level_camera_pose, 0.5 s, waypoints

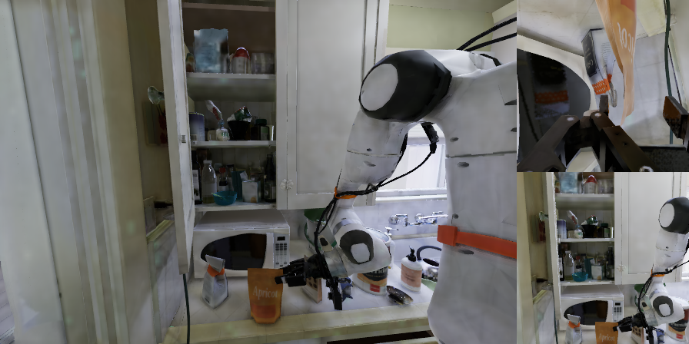R 69 424 529, -91 37 20, -29 -21 -94, 52. Camera 593, 0 11 99, 100 1 0
R517606382409537520471479406052

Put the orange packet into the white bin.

R518605382409537520471480407053
